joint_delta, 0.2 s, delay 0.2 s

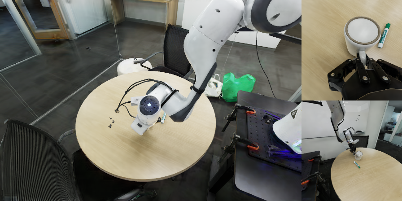R joints 2 56 14 -99 -71 140 -49, 629 103 78, 23 -40 -89, -88 -48 -1, 18. Camera 404 554 741, 29 -66 -70, -92 -40 -1

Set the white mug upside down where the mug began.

R514535491531502491507526
